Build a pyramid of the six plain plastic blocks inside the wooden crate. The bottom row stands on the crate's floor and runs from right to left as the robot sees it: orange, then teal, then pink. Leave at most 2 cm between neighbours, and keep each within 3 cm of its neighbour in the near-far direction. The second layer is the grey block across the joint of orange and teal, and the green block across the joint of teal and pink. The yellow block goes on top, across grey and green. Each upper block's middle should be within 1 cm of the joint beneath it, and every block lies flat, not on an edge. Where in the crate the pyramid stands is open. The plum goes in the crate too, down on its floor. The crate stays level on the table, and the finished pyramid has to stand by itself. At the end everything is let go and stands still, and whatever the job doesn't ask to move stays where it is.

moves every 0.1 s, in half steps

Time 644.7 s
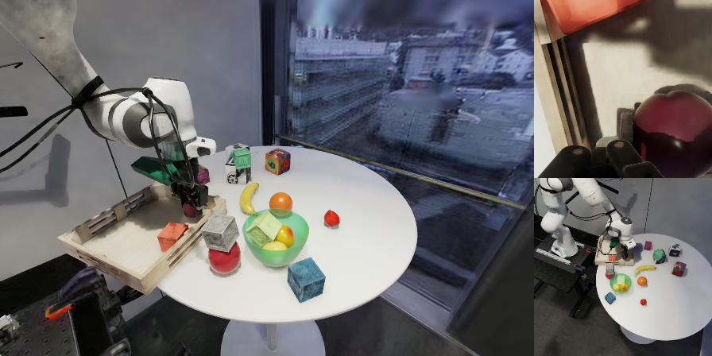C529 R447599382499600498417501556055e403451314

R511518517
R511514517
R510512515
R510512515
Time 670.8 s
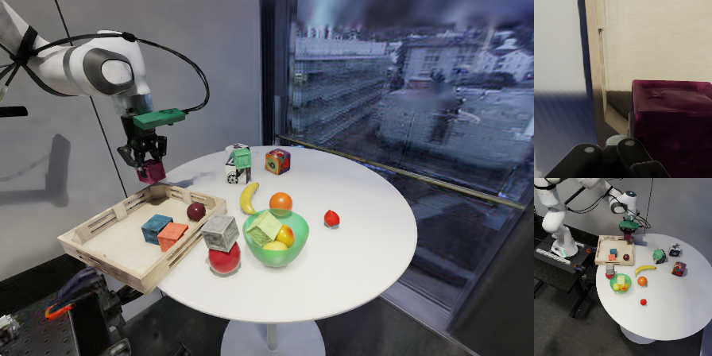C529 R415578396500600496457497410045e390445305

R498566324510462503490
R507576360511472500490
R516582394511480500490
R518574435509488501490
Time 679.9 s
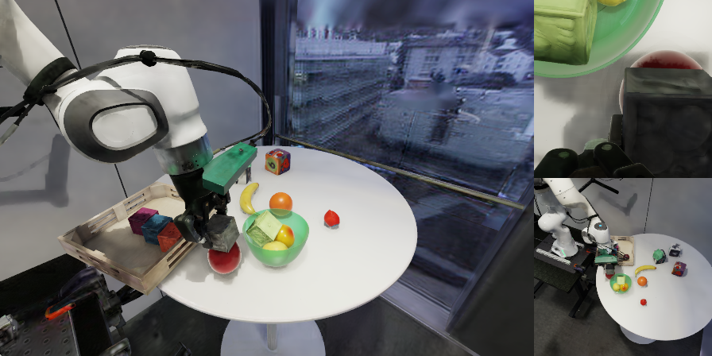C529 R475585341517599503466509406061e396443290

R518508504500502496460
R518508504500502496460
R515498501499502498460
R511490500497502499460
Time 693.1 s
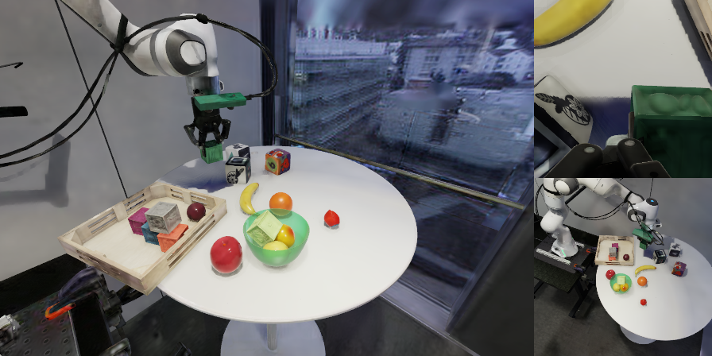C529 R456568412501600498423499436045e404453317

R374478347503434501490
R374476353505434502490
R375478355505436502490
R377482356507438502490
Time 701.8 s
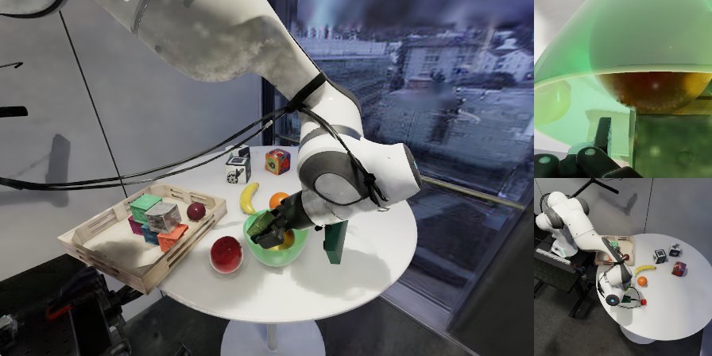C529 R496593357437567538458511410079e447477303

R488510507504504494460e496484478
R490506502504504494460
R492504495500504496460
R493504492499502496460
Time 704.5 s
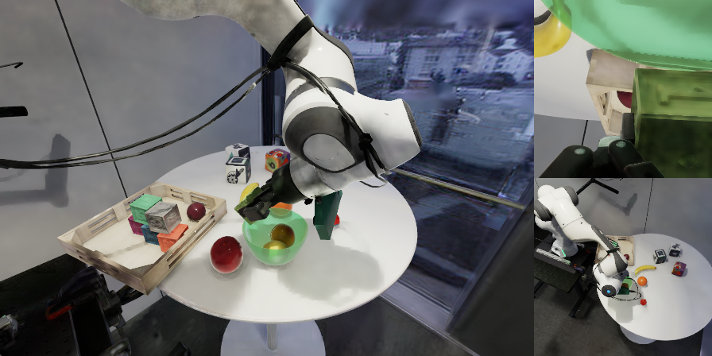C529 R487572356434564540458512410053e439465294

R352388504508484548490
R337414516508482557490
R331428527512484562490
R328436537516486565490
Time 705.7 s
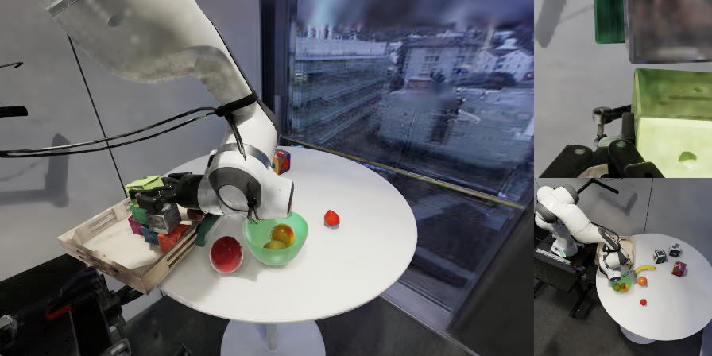C529 R427567362404509526474496404053e441467295

R517542517510506505490e544546488
R521532516510504503490e539542485
R522526513509504501490
R524518512509502501490
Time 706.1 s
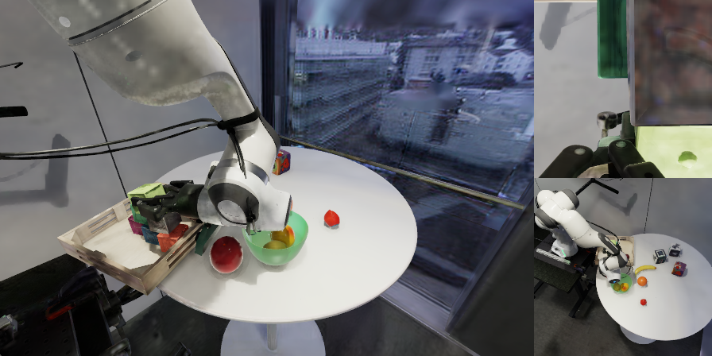C529 R427571363404508528472497404053e444471294

R522514513507502502490
R519514512506500500490
R519512512506500500490
R519512512506500500490
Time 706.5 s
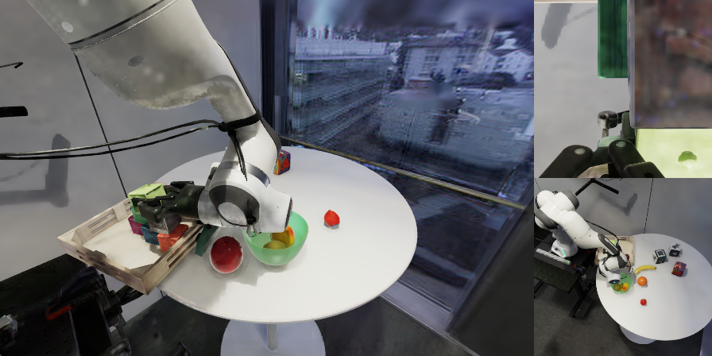C529 R427572363404507528472498404053e445471294

R519512512506500500490
R517512511506500500490
R514510508
R510508505
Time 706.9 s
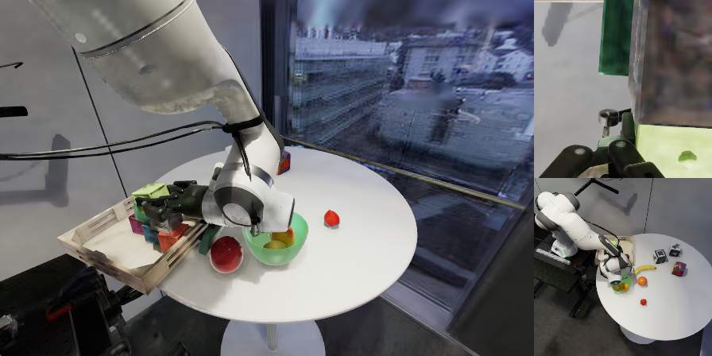C529 R428572364404506528472499404053e446473294

R508508504
R507508502
R505508502
R505510502
R505510502
R505510502
R505510502
R504508500
R504508500
R504510500
R504506500
R504504500
R504500500
R504498500
R504494500e502496482
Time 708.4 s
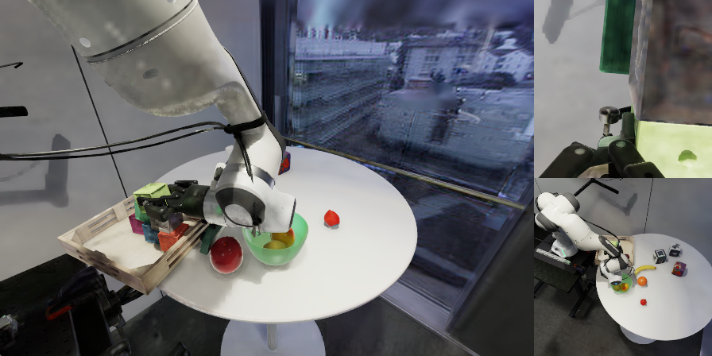C529 R429572364404505528472500404053e447474293

R504492500e500496478
R504490500
R502490499
R500488500
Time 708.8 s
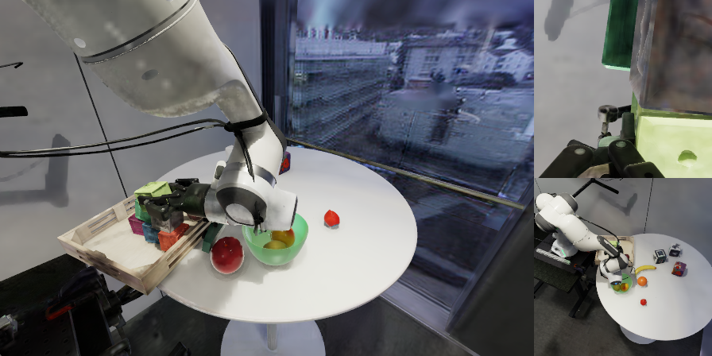C529 R430571364404506528472502404053e447474291

R498484501
R496480500e493488481
R496476500e492486479
R497478497
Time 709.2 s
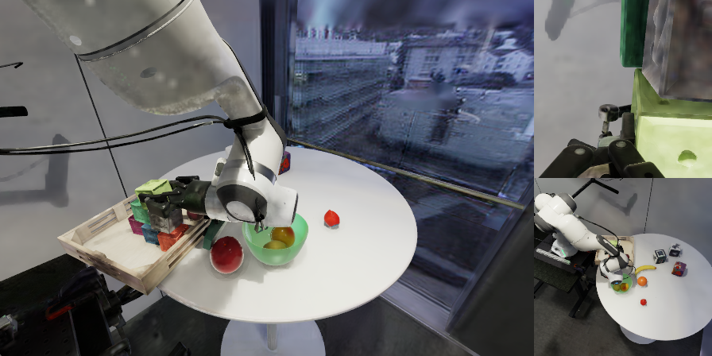C529 R430570365404507528472503404053e447473290

R494484496
R492488495
R490490495
R488490496
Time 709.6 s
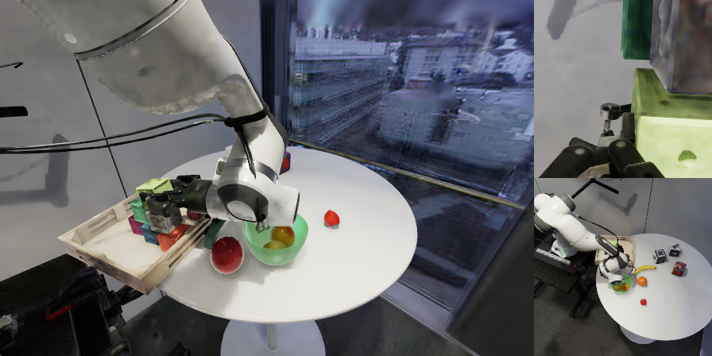C529 R431569365404507528472503404053e447473289

R488490496
R489490493
R489492493
R493492494
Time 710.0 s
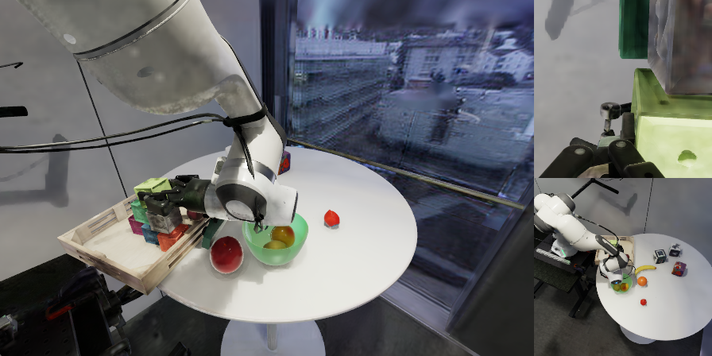C529 R430569365404506528472501404053e447473289

R496492495
R499494496
R499494498
R500494500
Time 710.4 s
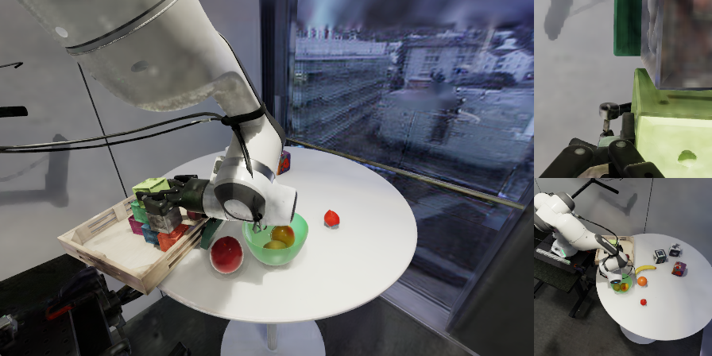C529 R429568364404507528472500404053e447472288

hold
hold
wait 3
R499488503
R499474503500502500490
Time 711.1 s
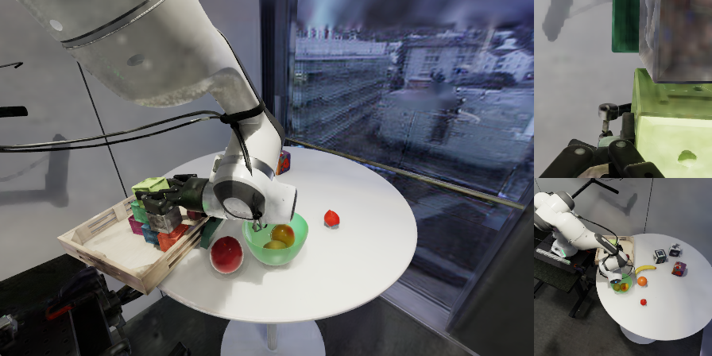C529 R429568364404507528472500404053e445471288

R499468503496502482490
R499466503490500463490
R496470501485500444490
R494476500480500429490
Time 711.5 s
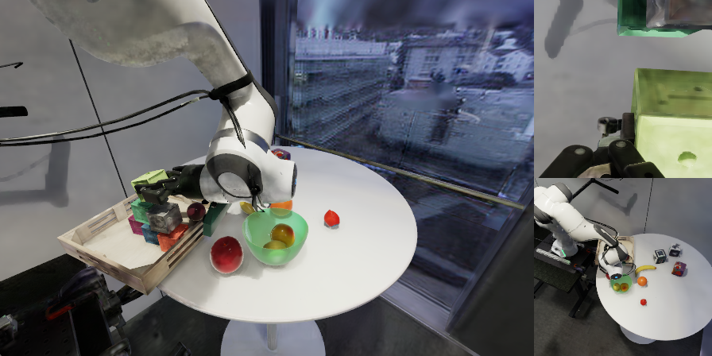C529 R430564365406522526473501404053e436463289

R486484497476500419490
R483490494477500417490
R479498491477502415490
R479504491477502415490
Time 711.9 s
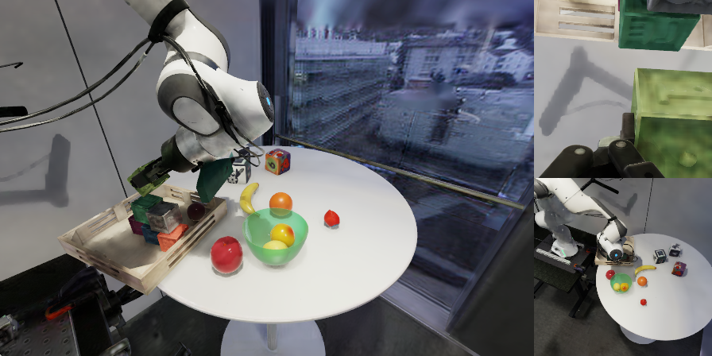C529 R428562365421557521475501403053e411448293

R481510488478502414490
R482512487478502414490
R484514487479502416490
R487514488481502415490
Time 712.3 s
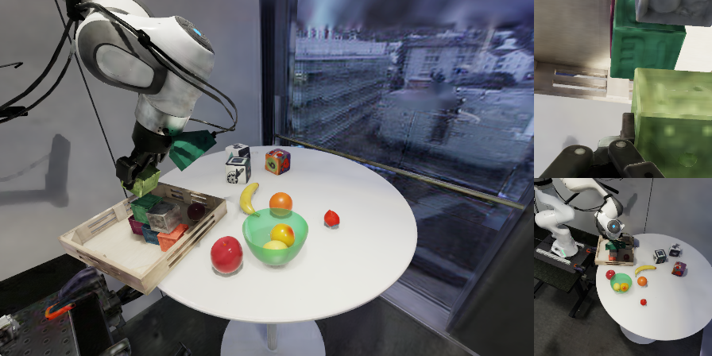C529 R424564365449585512476499403053e380443295

R489512489484500425490
R492508490488500434490
R498504494491502448490
R501500497495502459490
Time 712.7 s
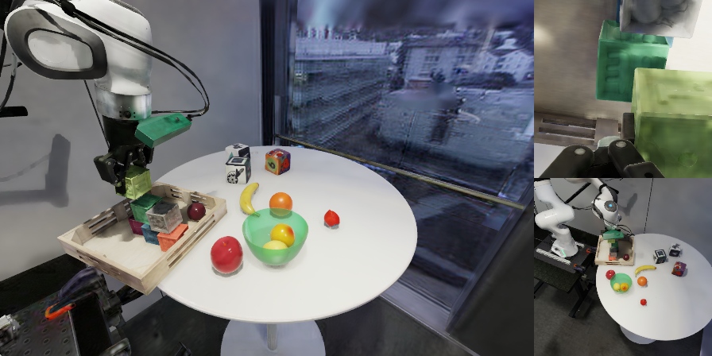C529 R422567363477597503477498403053e356447293

R504498505499502475490
R506496511503502486490
R506496515504502494490
R505496519505500496490
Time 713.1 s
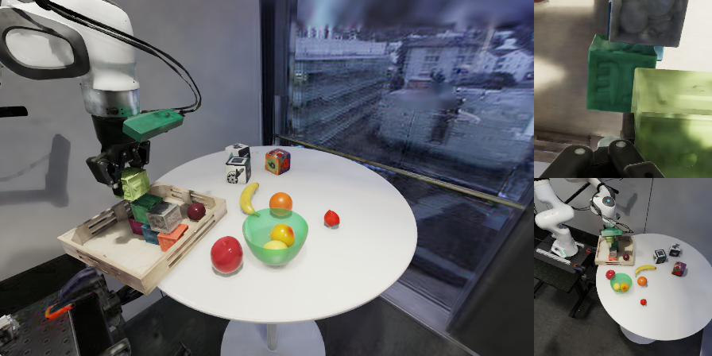C529 R422567361485599501476498403053e349450292

R503496520
R502496523
R499496520
R497496516
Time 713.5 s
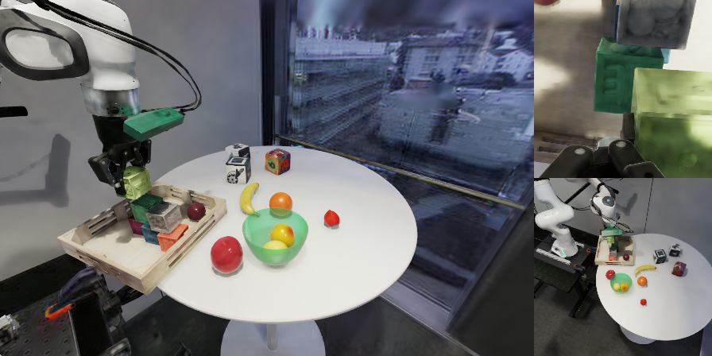C529 R423567362486599503476499403053e349450292

R498496511
R499496509
R500496506
R500498504
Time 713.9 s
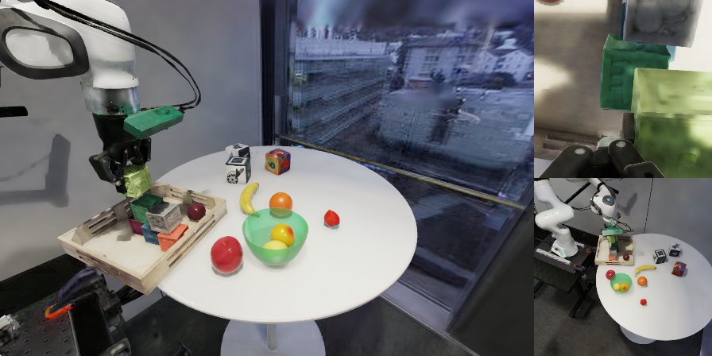C529 R423566363487599503476500403053e349450292

hold
hold
hold
hold
hold
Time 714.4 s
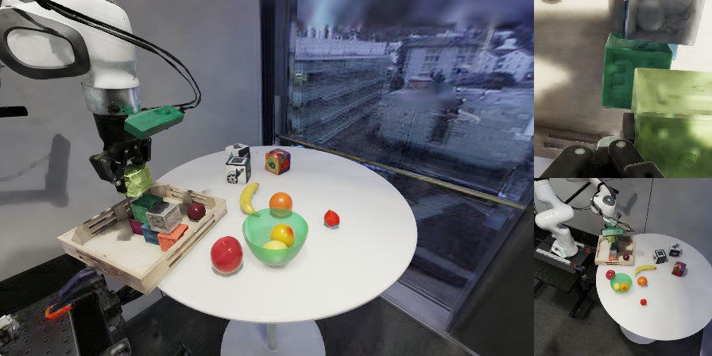C529 R422566363486599503476500403053e349449292

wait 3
R513510501
R525520503500502500490
R539538507
R548552508499504498490
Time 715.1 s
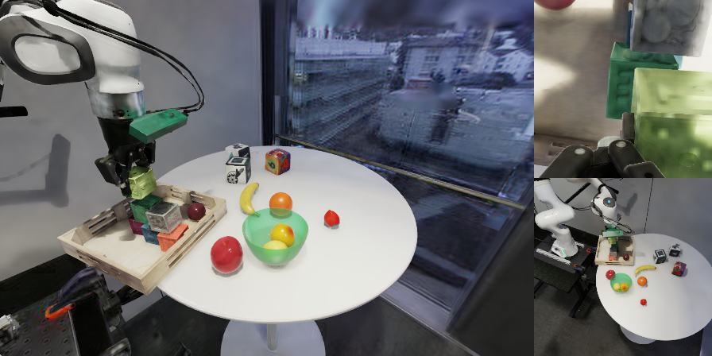C529 R425569364487599505475501403053e353448294

R538556505
R527552503
R516542503
R511534500
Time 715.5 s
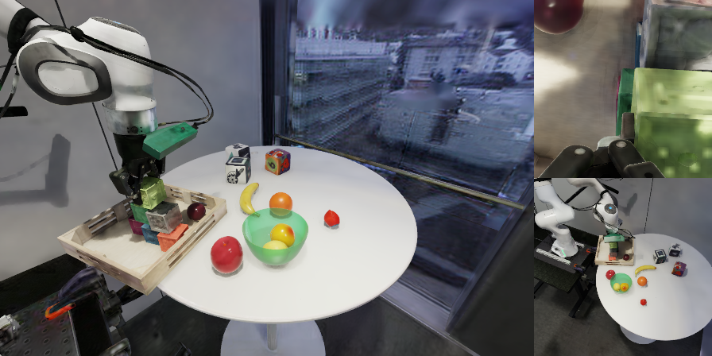C529 R428576365486599506473502404053e362446297

R508522499
R509512496
R509506495
R511502494
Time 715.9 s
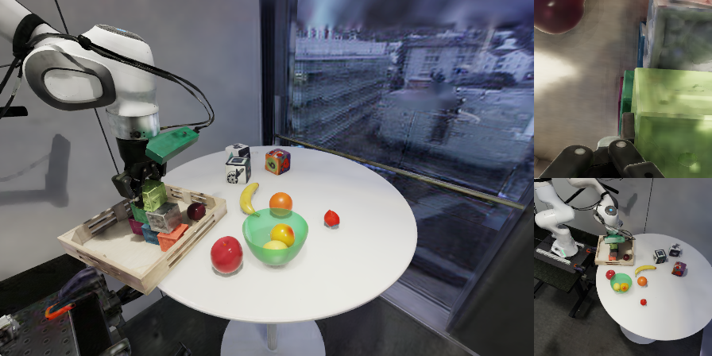C529 R428578366486599506473502404053e365445298

R510502492
R510502492
R508504493
R507502495
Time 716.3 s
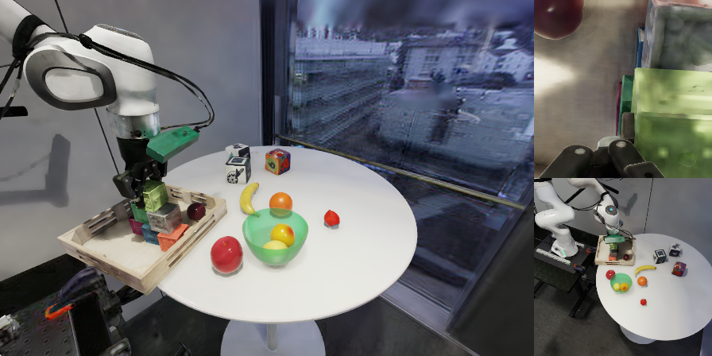C529 R429578365487599504474501403053e365445298

R503502497
hold
hold
hold
hold
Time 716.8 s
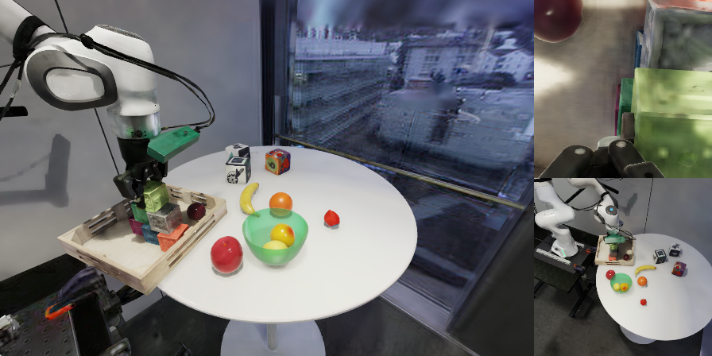C529 R429578365487599504474500403053e365445298

R499500498500500500535
R499500498500500500535
R500500500500500500535
R500500500500500500527
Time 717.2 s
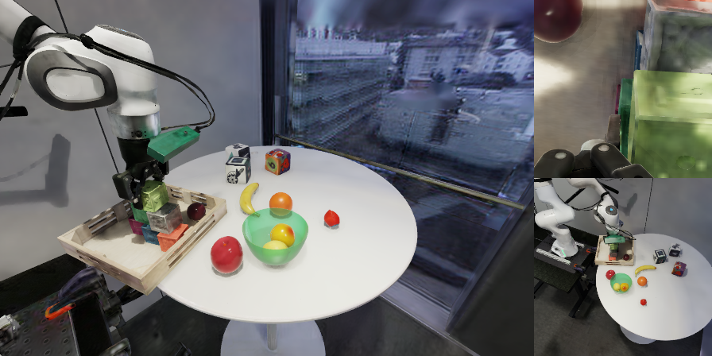C529 R429578365487599504474500403073e365445298

R500500500500500500519
R500500500500500500510
hold
hold
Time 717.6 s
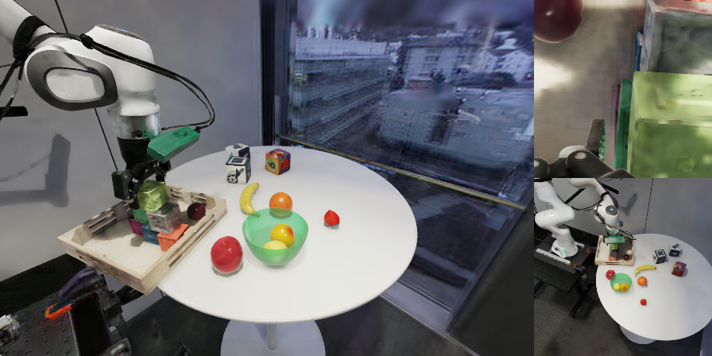C529 R429578365487599504474500403088e365445298

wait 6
R502488499
R502476499
R506450498
R507424495
R506388481
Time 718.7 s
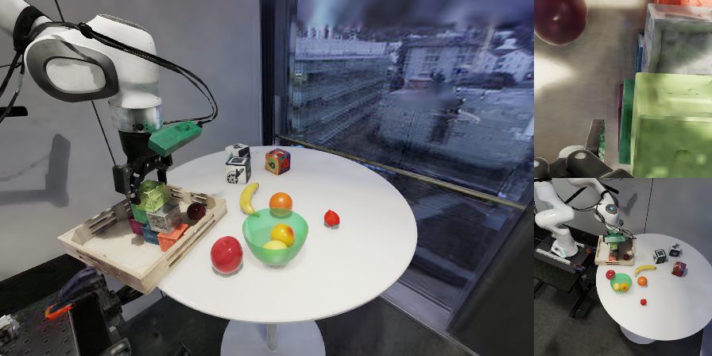C529 R431573365487599504473500404088e362446297

R504362466498498494500
R493368424497496486500
R481382387496494478500e323578415
R470412375495494476500e327588409
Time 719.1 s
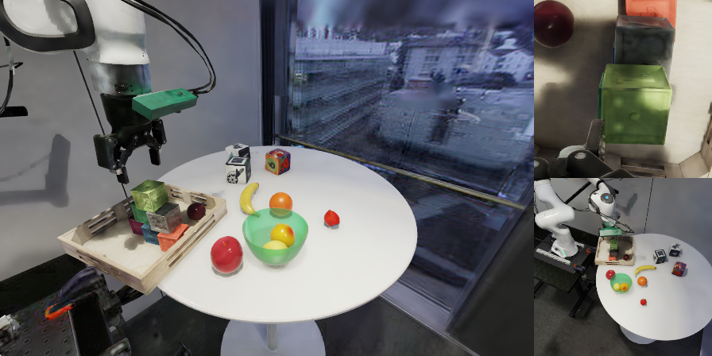C529 R433556356491600502472499404088e347451291

R465438374496494478500
R465460396498494484500
R470472415500494489500
R477484445502494493500
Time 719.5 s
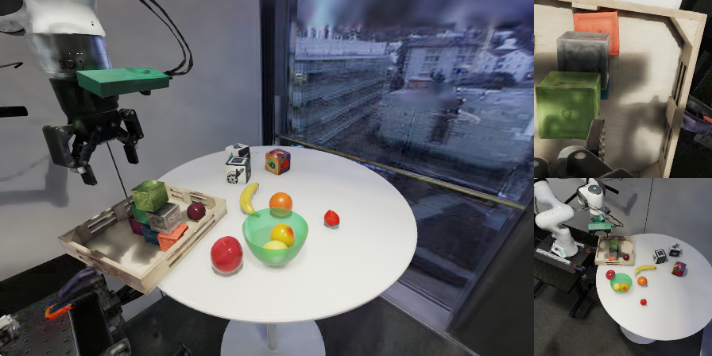C529 R431549342500600499472499404088e331460282

R482490468503494497500
R481496484504494500500
R481498490503494503500
R483498494504494505500
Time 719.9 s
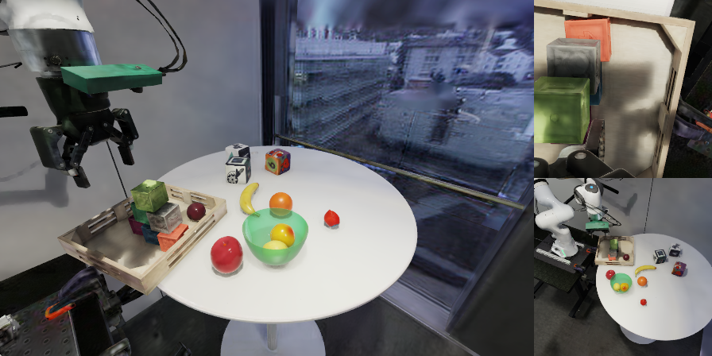C529 R431549339502600499472499404088e328463281

R481498494504494505500
R484496497503496503500
R489498500
R494498500
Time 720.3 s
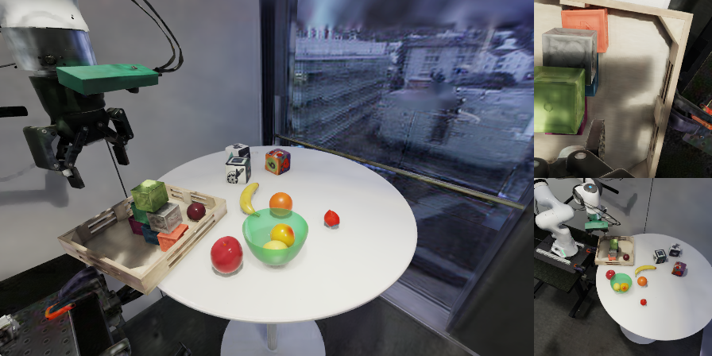C529 R429548339500600499474500403088e327464279

hold
hold
R500502504
R500502504
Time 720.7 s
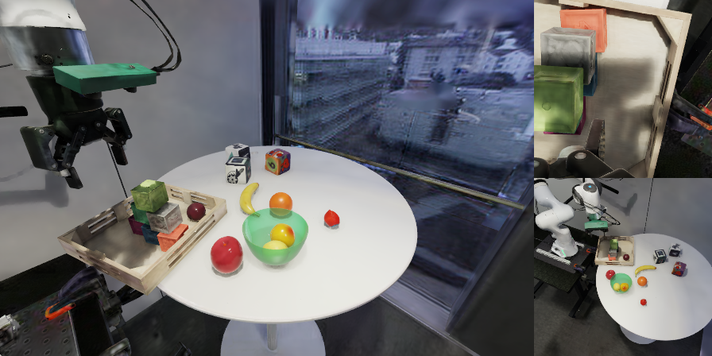C529 R429548338501600499474500403088e326464279

R500502504
R500500504
hold
hold
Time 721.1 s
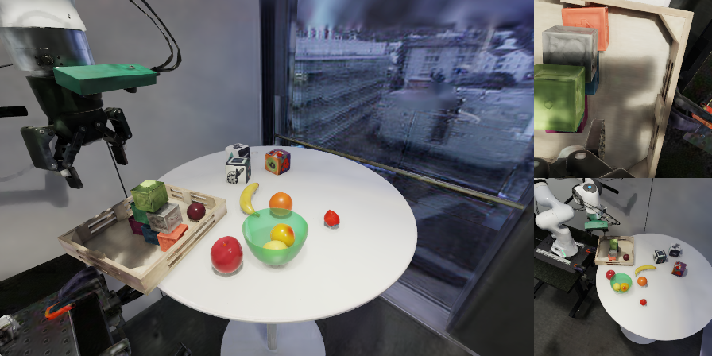C529 R428548339500600500474500403088e326464279

hold
hold
hold
hold
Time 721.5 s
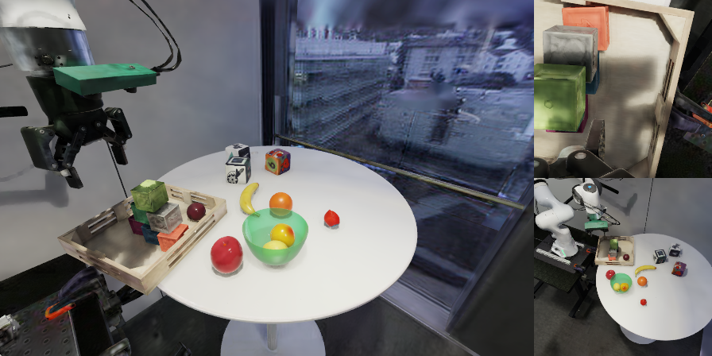C529 R428548339500600500474500403088e326464279

hold
hold
hold
hold
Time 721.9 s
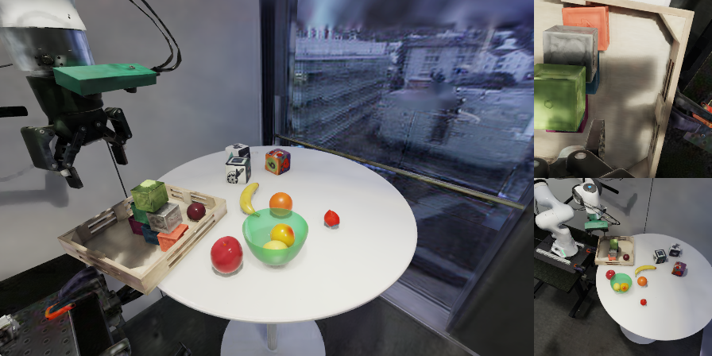C529 R428548339500600500474500403088e326464279

hold
hold
hold
hold
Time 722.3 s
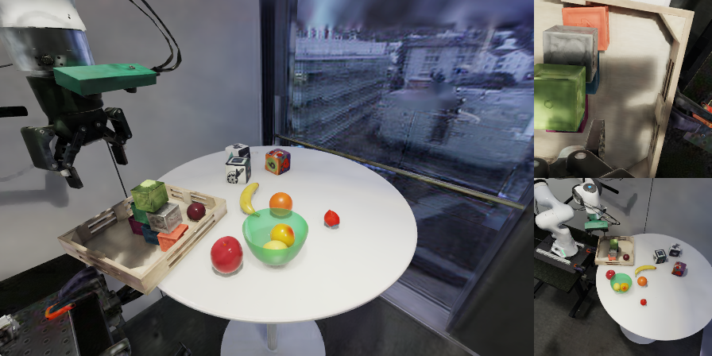C529 R428548339500600500474500403088e326464279

done
